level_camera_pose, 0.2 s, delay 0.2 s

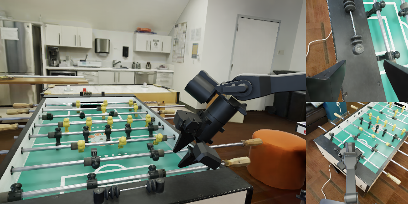R 86 262 510, -54 83 12, -14 -23 96, 54. Camera 489, 1 22 97, 100 -6 0
R521565378446583512486477596054

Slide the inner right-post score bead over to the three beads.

R511574376448585506468474591047
